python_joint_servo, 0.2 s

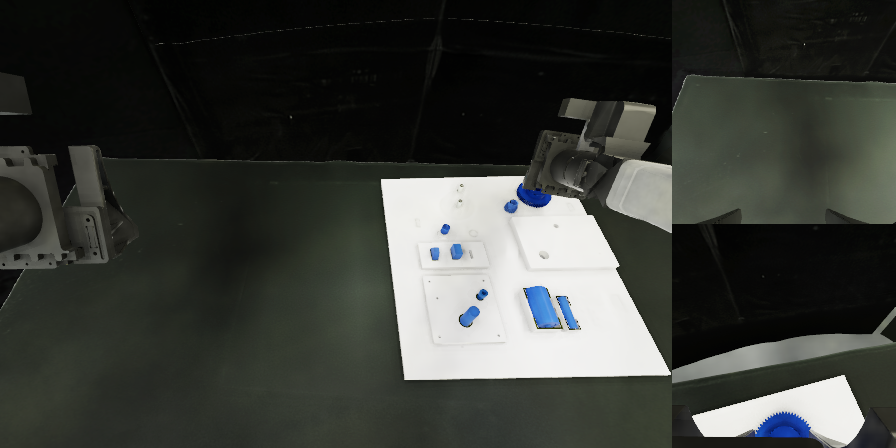R joints -15 128 92 -2 -1 0, 561 -393 40, 76 -18 -63, -24 -97 -1, 47. L joints 1 71 72 -42 1 0, 330 253 234, 75 0 -67, 1 -100 1, 73. Camera 136 -12 539, 56 1 -83, 0 -100 -2
right.servo_j([-0.254, 2.240, 1.603, -0.038, -0.016, 0.003])
right.gripper.move(0.047)
left.servo_j([0.015, 1.240, 1.250, -0.741, 0.013, -0.004])
left.gripper.move(0.073)

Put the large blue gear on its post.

right.servo_j([-0.254, 2.244, 1.598, -0.046, -0.005, 0.004])
